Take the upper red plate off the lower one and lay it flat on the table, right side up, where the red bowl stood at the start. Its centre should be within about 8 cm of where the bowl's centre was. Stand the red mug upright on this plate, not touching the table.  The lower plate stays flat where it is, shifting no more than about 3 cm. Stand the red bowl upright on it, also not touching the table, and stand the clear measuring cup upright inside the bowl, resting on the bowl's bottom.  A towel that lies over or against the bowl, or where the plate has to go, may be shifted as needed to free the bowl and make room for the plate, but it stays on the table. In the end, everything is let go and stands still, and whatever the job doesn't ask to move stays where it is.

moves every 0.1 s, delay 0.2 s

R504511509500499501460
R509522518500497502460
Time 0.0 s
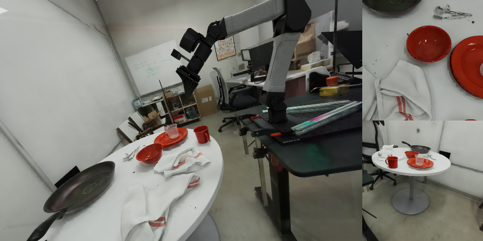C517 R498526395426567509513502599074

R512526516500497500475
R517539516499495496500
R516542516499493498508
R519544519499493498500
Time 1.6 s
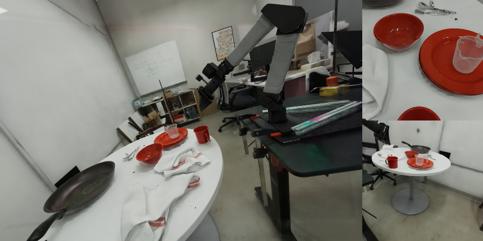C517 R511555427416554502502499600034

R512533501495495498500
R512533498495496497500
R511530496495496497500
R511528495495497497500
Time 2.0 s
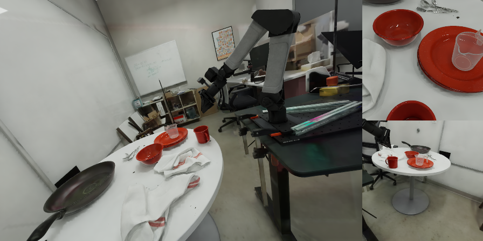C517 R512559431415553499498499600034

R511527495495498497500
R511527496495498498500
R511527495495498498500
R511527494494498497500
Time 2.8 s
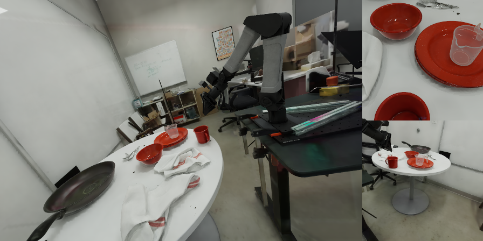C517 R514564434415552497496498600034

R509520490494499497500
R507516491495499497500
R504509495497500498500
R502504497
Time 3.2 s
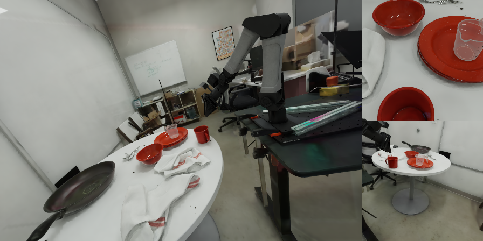C517 R516568432416554495495502600034

R502503498
R501502499
hold
hold
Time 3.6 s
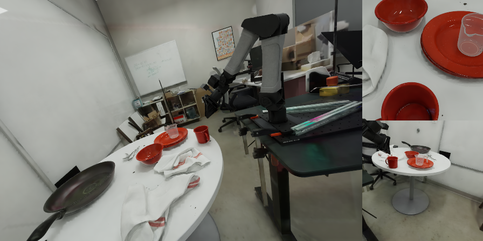C517 R516569432416554494495503600034

R488505503500497500500
R475510505500494500500
R463511509501491501500
R452504514504489503500
R458495515506491505500
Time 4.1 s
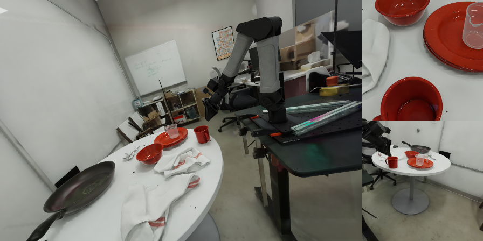C517 R514574431418557490493508599034

R463500512505494504500
R465507509505496504500
R470515507504497503500
R479518504
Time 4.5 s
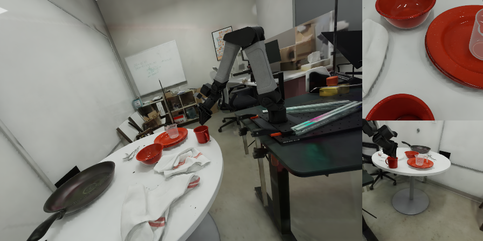C517 R503579435418555484484505599034

R486514505
R489510505
R491505503
R492501502
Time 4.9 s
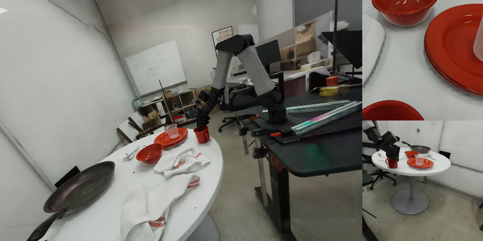C517 R499586435418554483483504598034

R493500502501501500466
R493500501501501500466
R494500502501501500481
R494501501501500499492
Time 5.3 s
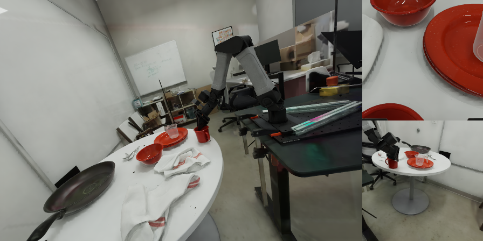C517 R499586435417554483483504598014

R495501501501500499492
R495501502501500499492
R497492502
R499482502
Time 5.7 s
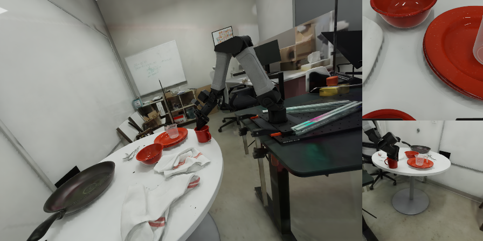C517 R498586435417553483483504598009

R494469499501502500492
R488456496503502502492
R473445490504505504492
R460437487505507507492
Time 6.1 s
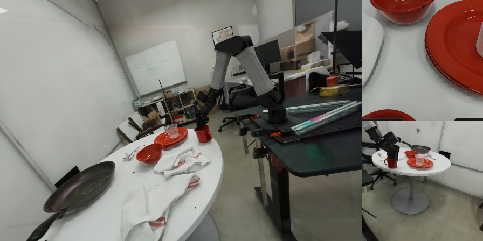C517 R498586433421559483484508598008

R462443489504508507492
R471454494502509506492
R480463501501509506492
R483465503502507506492
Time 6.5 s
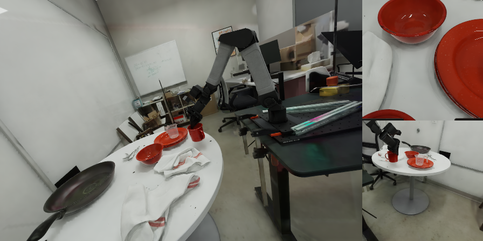C517 R489576426420559486487505599008

R483463503503505507492
R483461502503503508492
R484462502503503508492
R485462501503502508492
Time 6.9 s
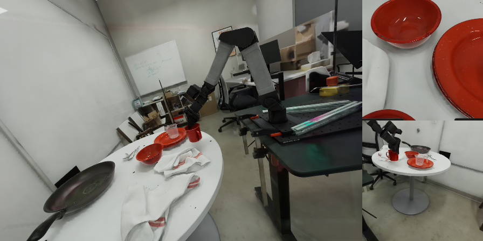C517 R486575425421560491494506600008

R485462500503502508492
R486462501503501508492
R488463502503501509492
R490465503502500508492
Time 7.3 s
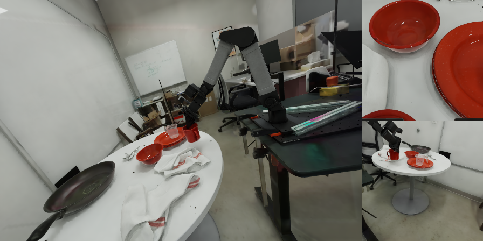C517 R484574424421561494496505600008

R492466503502500508492
R492466503502499508492
R492467503503499508492
R492467503503499508492
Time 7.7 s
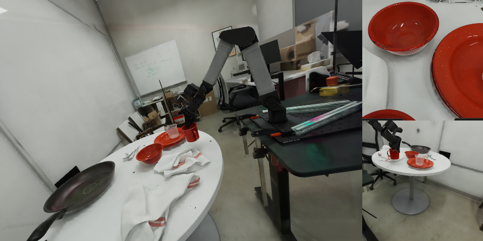C517 R483573424421561495497505600008

R492470503502499508492
R495480501501499505492
R499492499
R501501498
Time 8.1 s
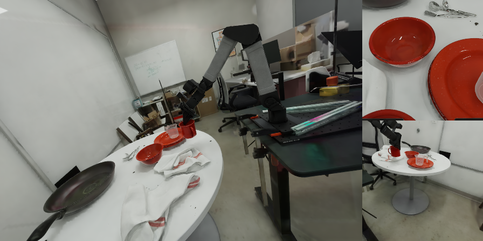C517 R481566425417556496497502600008

R501502498
R501502499
R501502500
R501502500
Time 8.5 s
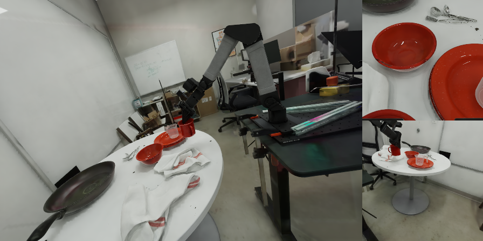C517 R481565425416555495496502600008

R501502499
R501502500
R501502500
R501502500
hold
R488502492500503500492
R476502483500505500492
R466502478500507500492
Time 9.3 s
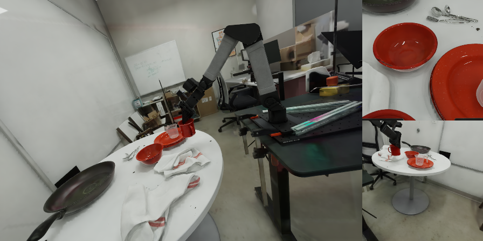C517 R481565424416555495496503600008

R462504478500509499492
R466508486500511498492
R467510488500513498492
R465509488500513498492
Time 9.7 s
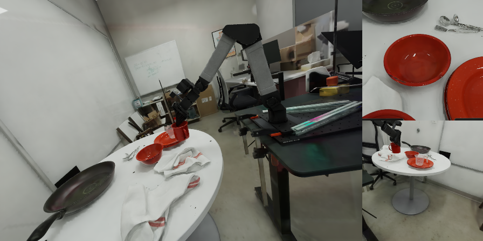C517 R470563414416554497498503600008

R463508486501513499492
R462508485501513499492
R463509485501513498492
R464510485501514498492
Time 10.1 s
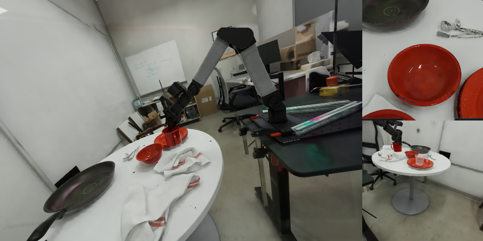C517 R460563408416554502504503600008

R465511485501514498492
R465512484501514498492
R465513485501513498492
R465512484501513498492
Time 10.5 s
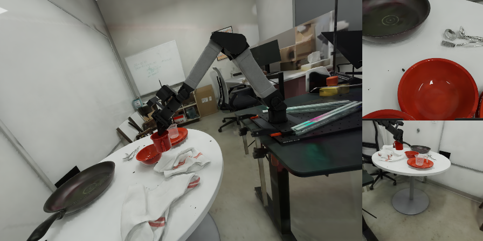C517 R447562400416554509512502599008

R464512484501513499492
R465511483501513499492
R465513481501513499492
R466515480501512499492
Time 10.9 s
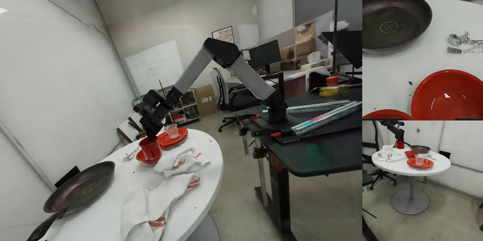C517 R435563392418555516520502598008

R467516480501512500492
R471521477502510500492
R475525474502508500492
R478528472502506499492
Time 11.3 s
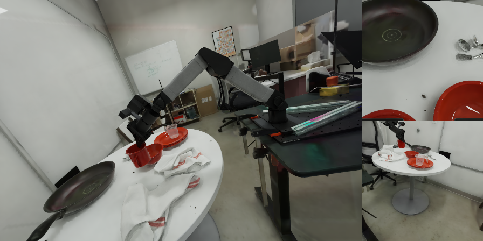C517 R423563383419554523529503596008

R483534471502505498492
R486537472502505499492
R490537476502505498492
R494537483502504498492
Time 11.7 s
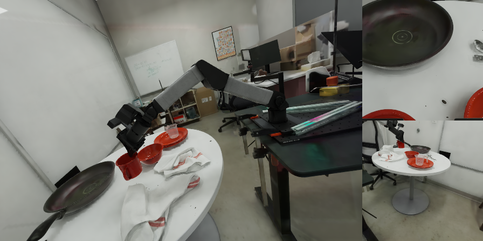C517 R417568373419554524530502595008

R496535489502504499492
R497532494502504499492
R497528496502504500492
R497523496502503500492
